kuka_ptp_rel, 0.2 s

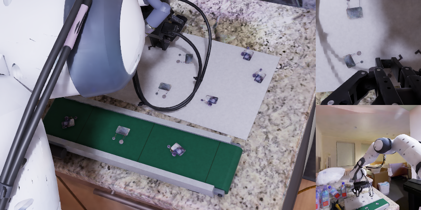R joints -1 41 1 -99 0 139 21, 662 -9 37, -2 1 -100, 38 93 0, 21. Camera 9 -204 863, 51 19 -84, 10 -98 -16

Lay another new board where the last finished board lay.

PTP_REL {A1 0.42, A2 -1.64, A3 1.61, A4 -3.16, A5 -1.81, A6 1.57, A7 -4.25}
GRIP(0.0)
